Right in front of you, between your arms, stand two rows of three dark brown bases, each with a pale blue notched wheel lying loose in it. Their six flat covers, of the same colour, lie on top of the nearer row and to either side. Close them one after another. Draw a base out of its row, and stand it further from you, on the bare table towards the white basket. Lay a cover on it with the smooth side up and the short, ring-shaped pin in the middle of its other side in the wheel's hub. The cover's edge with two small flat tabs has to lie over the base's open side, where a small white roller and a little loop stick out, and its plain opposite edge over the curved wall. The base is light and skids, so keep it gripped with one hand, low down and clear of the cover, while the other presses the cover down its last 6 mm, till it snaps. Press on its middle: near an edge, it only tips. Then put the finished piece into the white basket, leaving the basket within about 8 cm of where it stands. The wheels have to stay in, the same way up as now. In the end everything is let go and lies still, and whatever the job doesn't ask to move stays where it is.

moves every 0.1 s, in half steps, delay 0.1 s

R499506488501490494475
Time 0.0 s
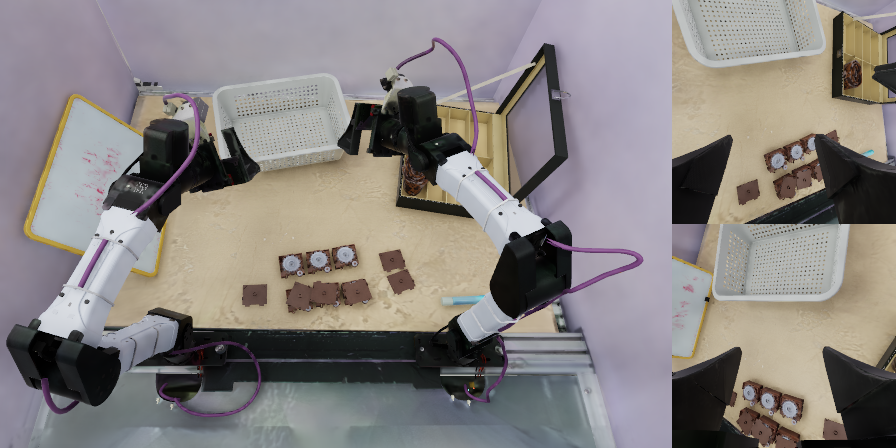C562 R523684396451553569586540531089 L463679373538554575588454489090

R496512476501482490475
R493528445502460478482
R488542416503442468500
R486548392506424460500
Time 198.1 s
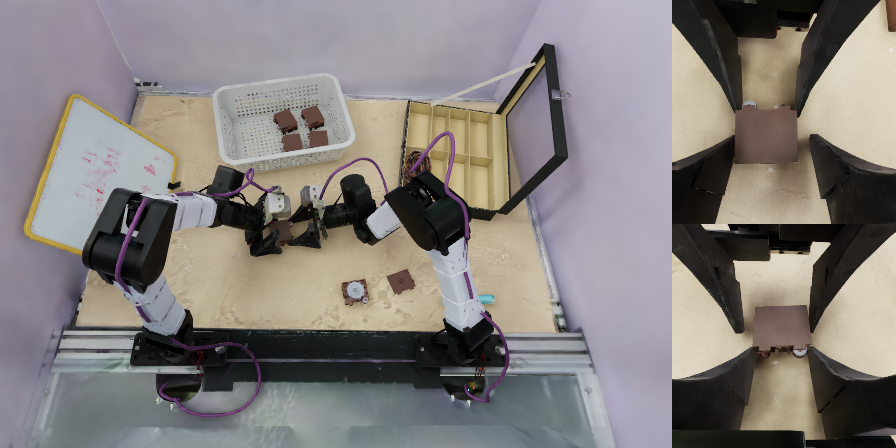C562 R484739368402519491490500600056 L480740364579560507513494401078

L504514498494502497500
R502500500500500500515 L504508500494502497460
R502500500500500500515 L504502502496502498460
R502500500500500500514 L504500500496502496460
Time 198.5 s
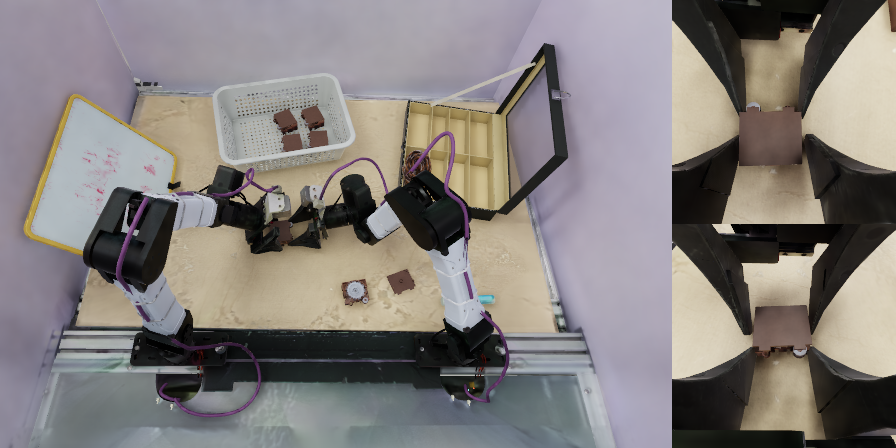C562 R484739367402519490490500599069 L480740365579560508514495401058

L506498497494502495460
R512496501 L505490494496502496460
R522490502 L505480494499502494460
R546478500498504496500 L504450498503492494490
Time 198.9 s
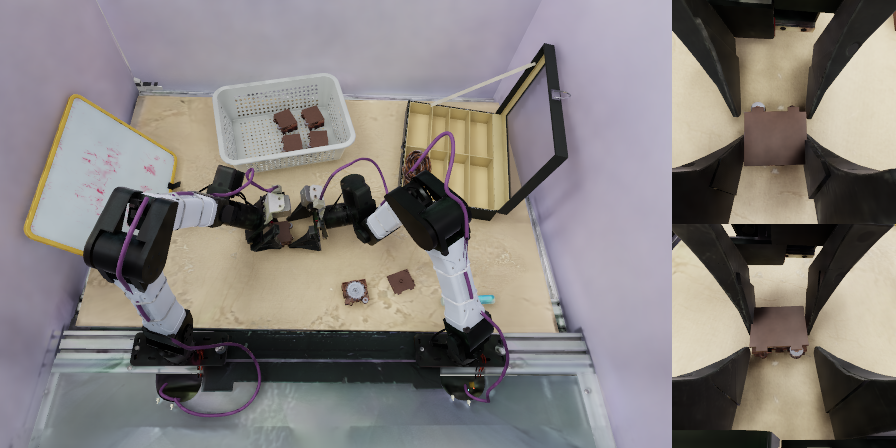C562 R484738368402519490490499599070 L480740365579560508514495401058

R569466495495508493500 L504420504507482493490
R594462479486522483506 L500384516507458493490
R604464462478536474506 L498368524502438496490
R614482443470552461505 L493364529492418499490
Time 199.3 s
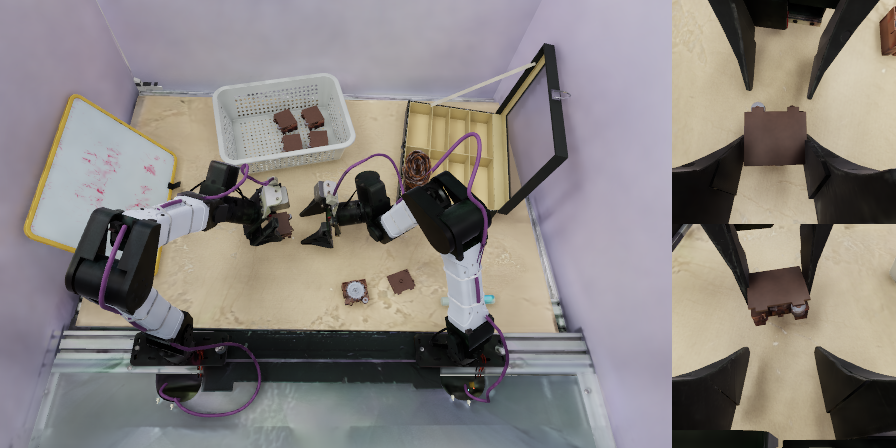C562 R496732367403523500501501600075 L480724366580556522526502403058

R619498435462564452500 L486366537486404501490
R627512434455572447500 L478380564484396500490
R633522434451578443500 L471386590488392499490
R637534429445580440500 L455424628492390497490
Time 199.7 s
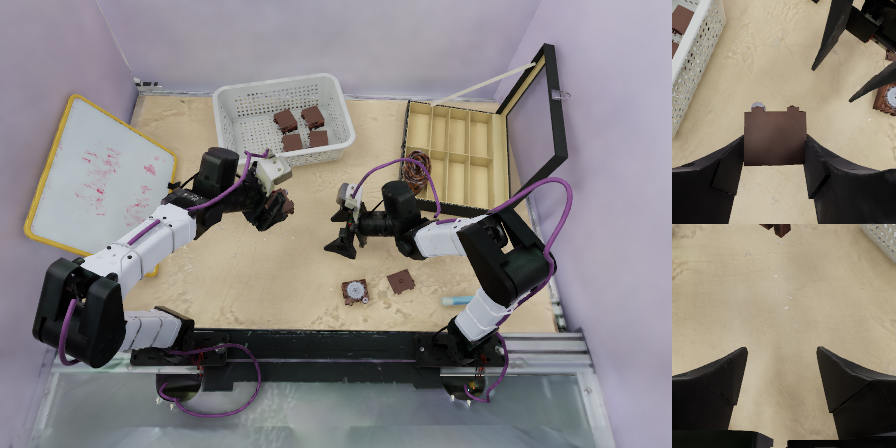C562 R512724359412540526532507595076 L481704371565557550561499421058

R642542419442582438500 L447456654496390498490
R649550412438584438500 L438486683500392498490
R658554405436586436500 L437492697504394496490
R662556401436586436500 L433480711515396495490
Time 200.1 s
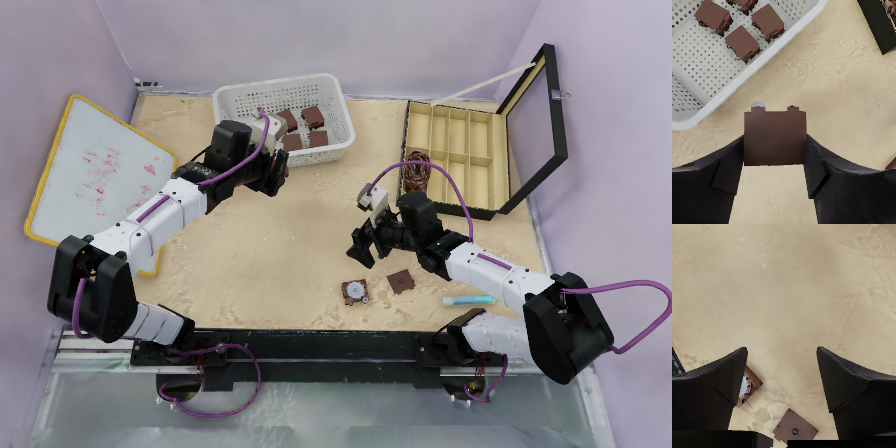C562 R529721351436562546566512575076 L476703391536563569590498456058

R662548403438586436500 L429466720523396494490
R638548419449574445500 L429462720527396495490
R619552429458564452500 L427464714526396497490
R584560446469542465500 L425490694520404498490
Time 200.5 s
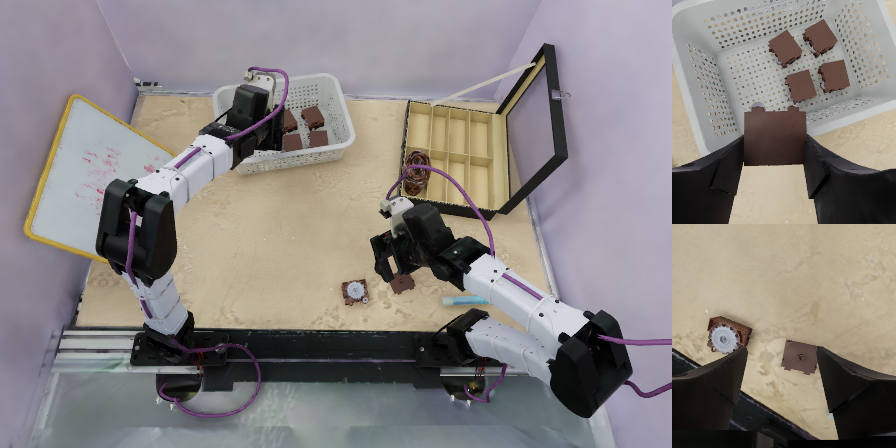C562 R547725340469583546589508545076 L471702422502558581600499498058

R556560461478526476500 L421514671514412499490
R535548471485516485500 L423560631506432503490
R524536476487510489500 L428594602499448506490
R515520485493506493500 L440618563497464508490
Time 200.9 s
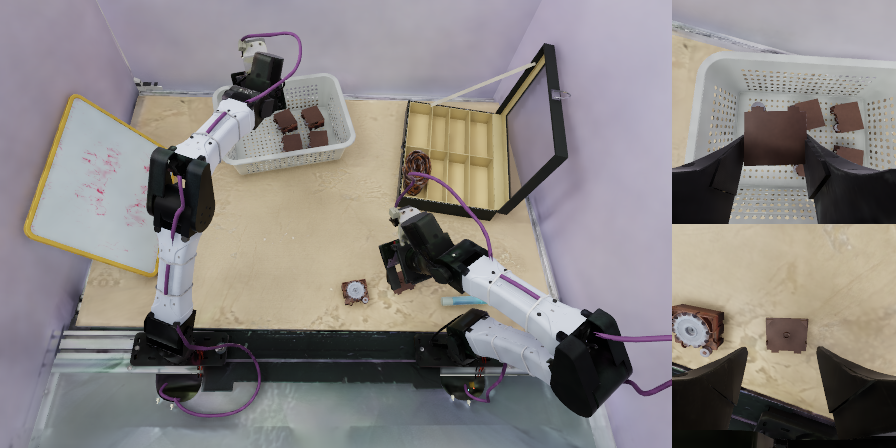C562 R552731337480588543593504536076 L465709446477556580596498529058

R511516487493504493500 L453622546497476506490
R511516487493504493500 L465606531504482504490
R511516487493504493500 L473588530512486501490
R511514487495504493500 L473570528514486501490
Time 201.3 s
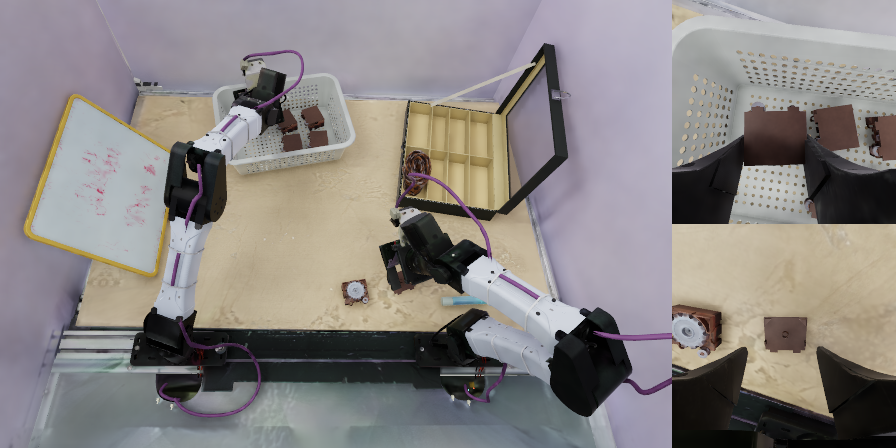C562 R552731337481588543594503534076 L463729448471561574594503534058

R509512489496502496500 L473556528516486502490
R507508491 L475536530516486502490
R505504494 L473522526516486502490
R502500496 L474510524514488501490
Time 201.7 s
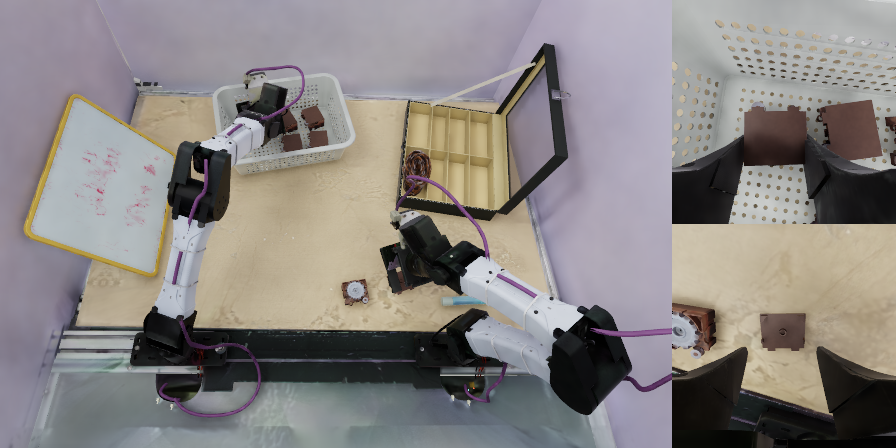C562 R553733336483589542594502533076 L463737449471560575594503534058

L472504521512488501490
L472504519510488503490
L472504517510488503490
L472504517510488503490
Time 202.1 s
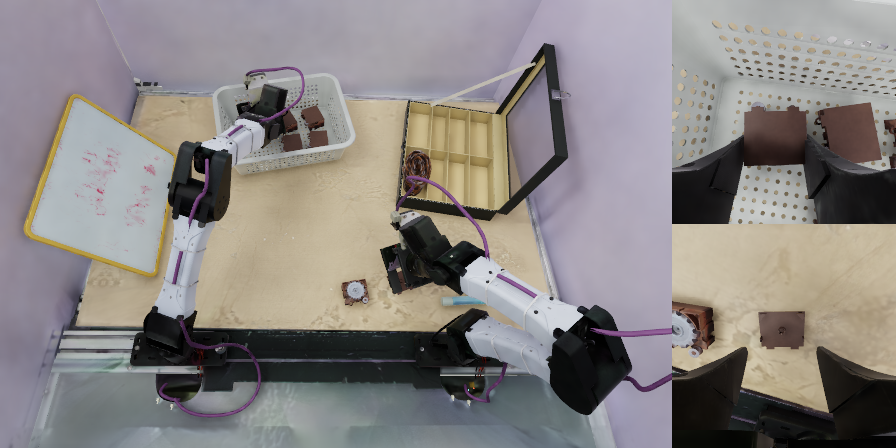C562 R554733335484590541594502533076 L463737450471559576594502534058

L472504517510488503490
L473506513508488503490
L479506508504492502490
L490502503
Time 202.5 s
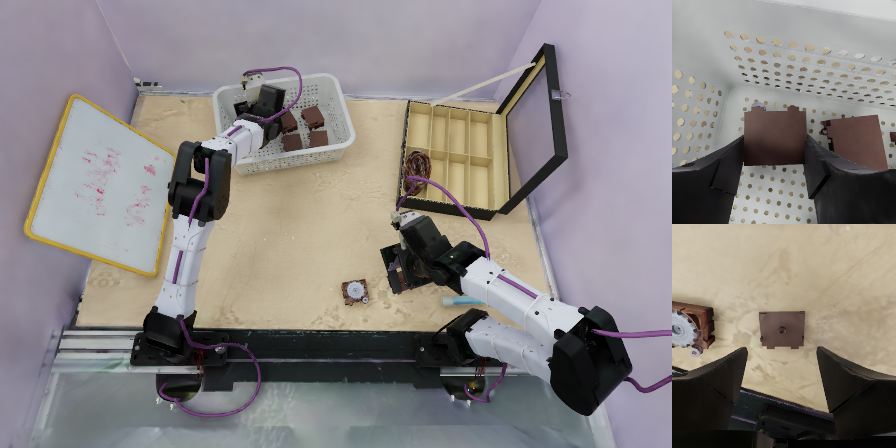C562 R554733335484590541594502533076 L460738452467556576592502539058

hold
L504498500
L506498499
L506500499
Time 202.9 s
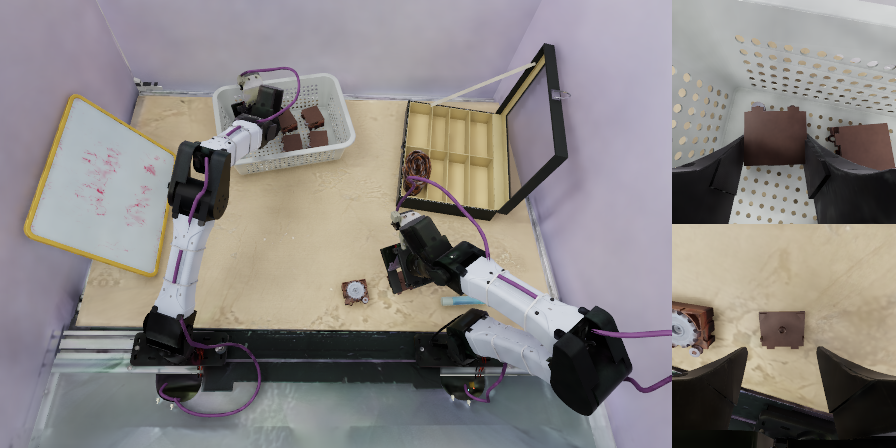C562 R553733335483590541594502534076 L459738452466555576592502540058

L504500498
L504500498
L504500498
L504500498
L504500498
L504500498
hold
R498502500
R498502500498498500500
R496508502496498498500
R496514502494498497500
R496522502492500495500 L502500498500500500514
R493522505494498497500 L502500498500500500513
R491524509496498498500 L502490500500500498513
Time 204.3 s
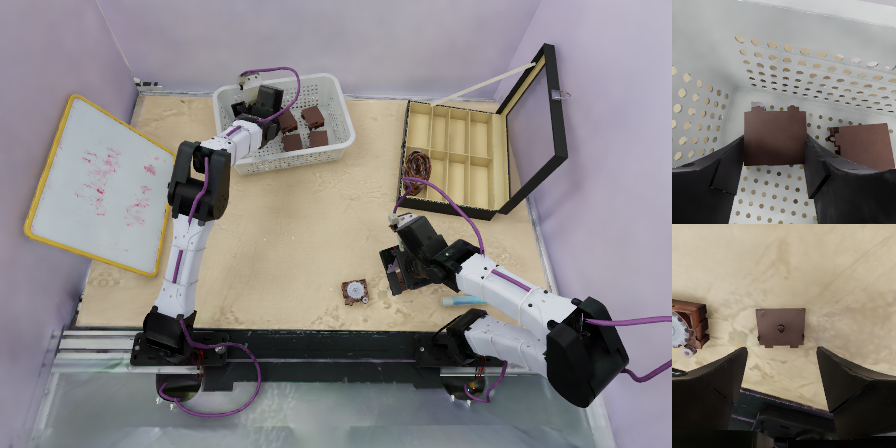C562 R554736334487592536594500534076 L459738452466555576592502540068

R491526511496500498500 L500482502502500498500
R491526509 L500448504506500497500
R491524509498500500500 L503414506511500495500
R491516509500500500500 L504364504513500495500
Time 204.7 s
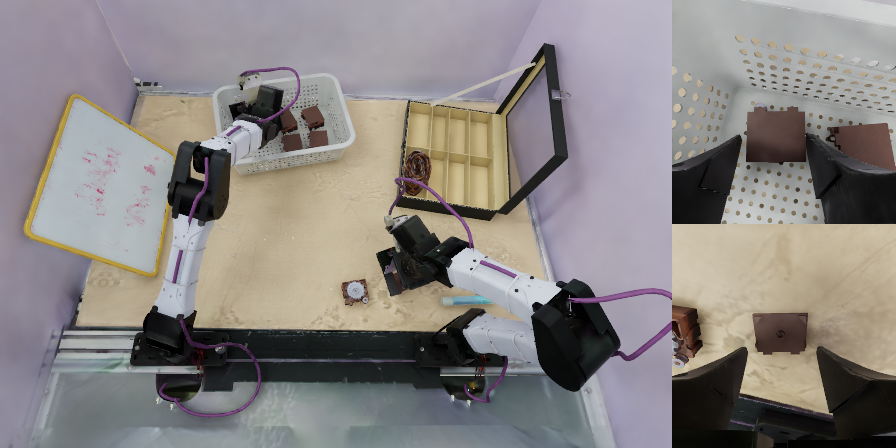C562 R554740334489594533594499534076 L459738452466556576592502540070

R491512511 L503312506515500495500
R493506509 L510276497515504495500
R493502509 L514266483511508495500
R495502508 L533312433498526500506
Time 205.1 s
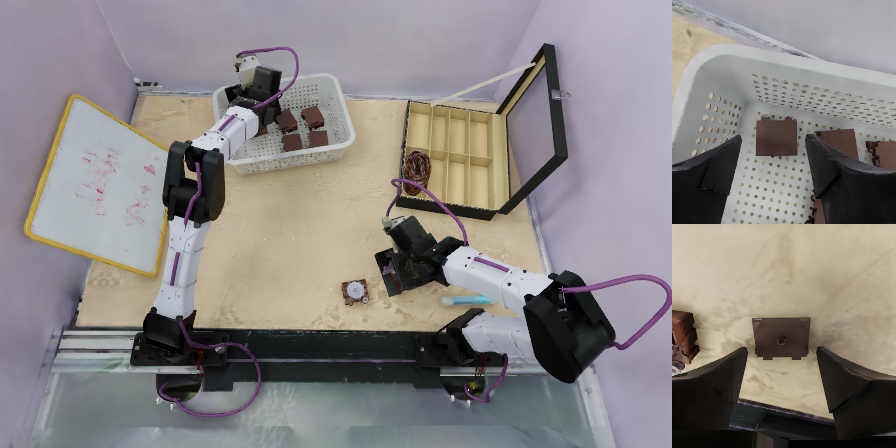C562 R553741335490594532594499534076 L459719453467553578592499540070

R495502508 L555364391487542505506
R495502506 L581414351479560510505
R498502504 L598438335477570512500
R498500502500500500460 L604446333477576512500
